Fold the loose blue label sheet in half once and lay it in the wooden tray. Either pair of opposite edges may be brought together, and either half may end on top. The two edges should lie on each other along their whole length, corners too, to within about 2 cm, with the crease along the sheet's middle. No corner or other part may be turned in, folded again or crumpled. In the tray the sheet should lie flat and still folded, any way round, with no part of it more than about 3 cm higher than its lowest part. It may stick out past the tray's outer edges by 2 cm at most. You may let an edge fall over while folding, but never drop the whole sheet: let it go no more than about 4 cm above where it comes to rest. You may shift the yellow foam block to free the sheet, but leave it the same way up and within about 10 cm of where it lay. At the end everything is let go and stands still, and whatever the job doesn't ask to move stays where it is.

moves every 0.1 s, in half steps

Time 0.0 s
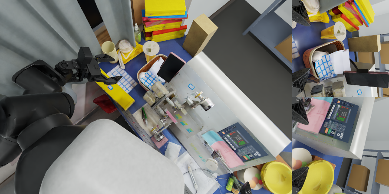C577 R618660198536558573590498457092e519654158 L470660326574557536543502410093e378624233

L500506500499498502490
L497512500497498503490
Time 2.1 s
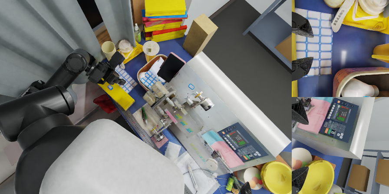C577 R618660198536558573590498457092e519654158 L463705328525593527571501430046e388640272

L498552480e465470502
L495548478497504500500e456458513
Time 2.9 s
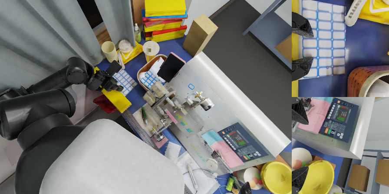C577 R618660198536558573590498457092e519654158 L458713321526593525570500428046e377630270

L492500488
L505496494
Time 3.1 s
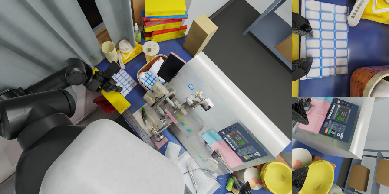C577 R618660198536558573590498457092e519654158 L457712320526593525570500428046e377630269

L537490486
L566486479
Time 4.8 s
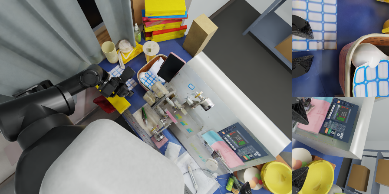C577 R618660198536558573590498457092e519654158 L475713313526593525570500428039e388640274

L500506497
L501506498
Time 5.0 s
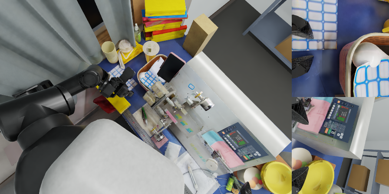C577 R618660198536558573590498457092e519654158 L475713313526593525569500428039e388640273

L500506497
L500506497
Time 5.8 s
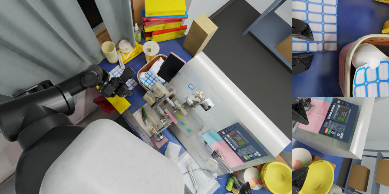C577 R618660198536558573590498457092e519654158 L475713314526593525570500428020e388640273

L501502496500500500470
L494504501502500501489
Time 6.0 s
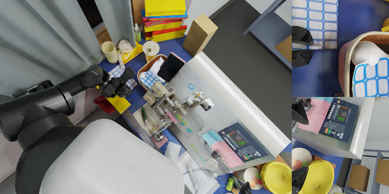C577 R618660198536558573590498457092e519654158 L476713313527593525569499428009e388640273

L494504501502500501492
L494504501500500503492
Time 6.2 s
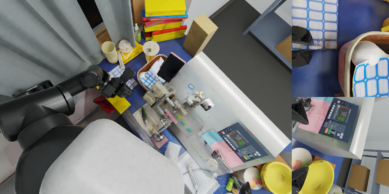C577 R618660198536558573590498457092e519654158 L476713313527593525569500428009e388640273

L494504501499500502492
L496504502
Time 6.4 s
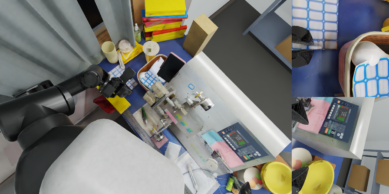C577 R618660198536558573590498457092e519654158 L476713313527593525569499428009e388640273

L496504502
L496504502
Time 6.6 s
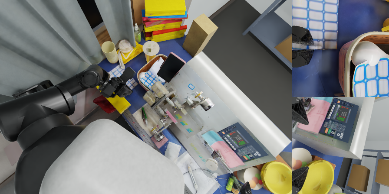C577 R618660198536558573590498457092e519654158 L476713313527593525569499428009e388640274

L496504502
L494504501
L494504501
L496504502
L496504502
L492488504
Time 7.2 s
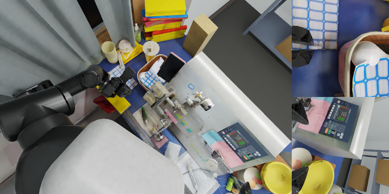C577 R618660198536558573590498457092e519654158 L476713313527593524569499428009e388640274

L488474506
L487448513502502501492
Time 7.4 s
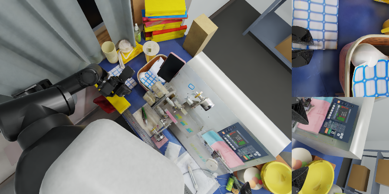C577 R618660198536558573590498457092e519654158 L474710313526594523569499428009e387639274

L485432516503504500492
L483410525506508499492e469454555
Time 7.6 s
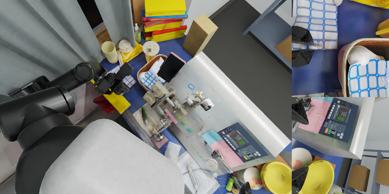C577 R618660198536558573590498457092e519654158 L473702314527594523568499426009e385636278

L479396526504510501492e461432574
L478390534504514501492
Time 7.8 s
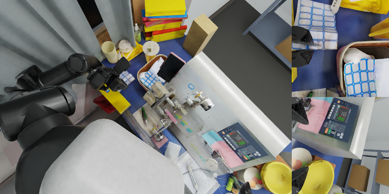C577 R618660198536558573590498457092e519654158 L471691316528594521564498423009e382629285

L480390535504518501492
L481392536506520502492e476402578
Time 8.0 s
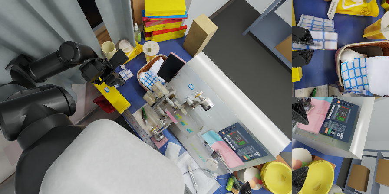C577 R618660198536558573590498457092e519654158 L470683317529594520560498420009e380624290

L484392539506522502492e482400573
L487396541504526501492
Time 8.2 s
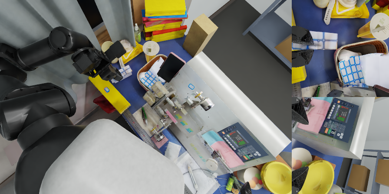C577 R618660198536558573590498457092e519654158 L468670321531594517551499414009e378612299

L491400547504528501492
L494402552504530501492
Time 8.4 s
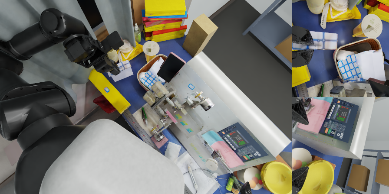C577 R618660198536558573590498457092e519654158 L467660324532594513541499409009e379605305

L497404552503534500492
L502404555504534498492e509386543
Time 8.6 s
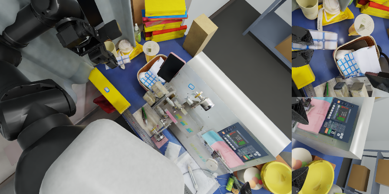C577 R618660198536558573590498457092e519654158 L466652328533594509530499405009e380598310

L503404557504534498492e494354521
L502394555504542501492e492356509
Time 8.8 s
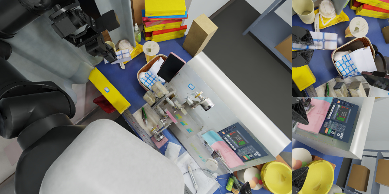C577 R618660198536558573590498457092e519654158 L466647332535593508525499403009e380590311

L503376557504552501492e502382507
L507368555502556501492e503406505
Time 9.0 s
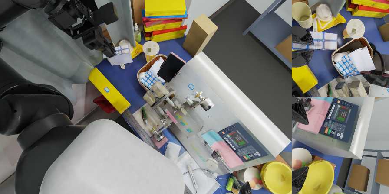C577 R618660198536558573590498457092e519654158 L465643335535593507520500402009e379585311

L507362552502560501492e506418502
L506366543502556501492e504430501
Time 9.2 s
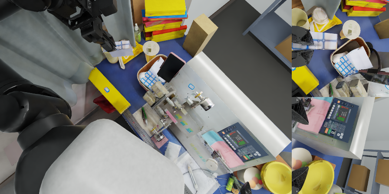C577 R618660198536558573590498457092e519654158 L466637340537593504511499401009e379580311

L501372534502554504492e506438499
L496398517502544507492e506452502
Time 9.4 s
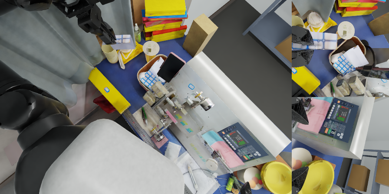C577 R618660198536558573590498457092e519654158 L467630343538592500501500400009e379576311

L492428504501532508492e506466502
L494462498502518507492e504482501
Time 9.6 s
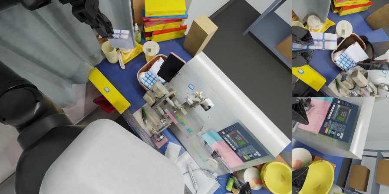C577 R618660198536558573590498457092e519654158 L466623344535593497491500400008e379573311

L501492496502506501492
L503502497
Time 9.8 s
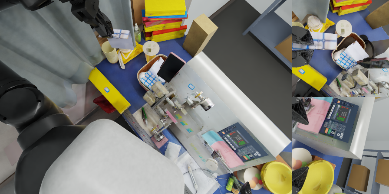C577 R618660198536558573590498457092e519654158 L466623343535594496490500401008e379573311

hold
hold
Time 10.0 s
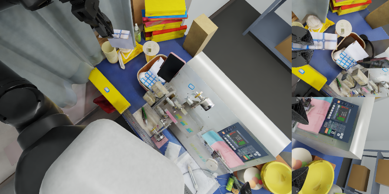C577 R618660198536558573590498457092e519654158 L466623343535594496490500401008e379573311

hold
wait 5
L497500507
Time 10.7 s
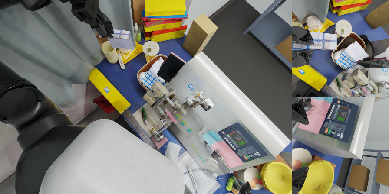C577 R618660198536558573590498457092e519654158 L466623344535593497489501401008e379573311

L492500514
L484500526
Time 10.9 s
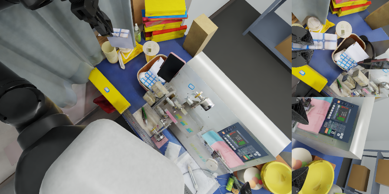C577 R618660198536558573590498457092e519654158 L466623346535593497489501401008e379572310

L478500536499502502492
L468500549
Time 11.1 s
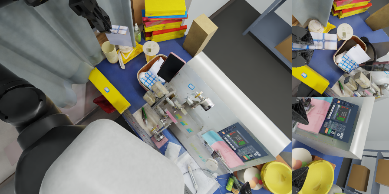C577 R618660198536558573590498457092e519654158 L463622350535594497487501401009e378571309

L460500555497502500492
L447500563
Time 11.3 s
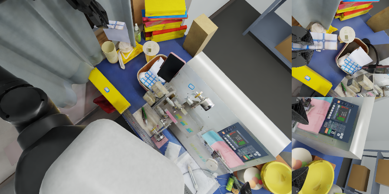C577 R618660198536558573590498457092e519654158 L459622356535593496486501401009e377570307

L436502567498500499492
L427502562
